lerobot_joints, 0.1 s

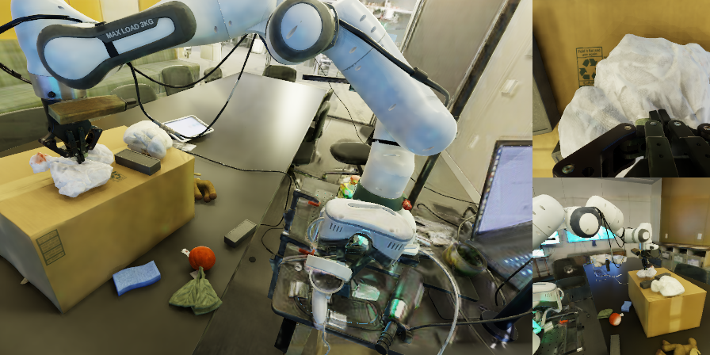R joints 10 53 13 -62 -12 115 37, 737 236 317, 0 0 -100, 24 97 0, 1. Camera 180 661 691, 17 -84 -52, -95 -28 15
{"j1.pos": 10.2, "j2.pos": 52.6, "j3.pos": 12.9, "j4.pos": -61.8, "j5.pos": -12.4, "j6.pos": 114.5, "j7.pos": 36.6, "grip.pos": 1}

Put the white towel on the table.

{"j1.pos": 10.1, "j2.pos": 50.8, "j3.pos": 13.2, "j4.pos": -61.4, "j5.pos": -12.0, "j6.pos": 112.2, "j7.pos": 36.4, "grip.pos": 0}
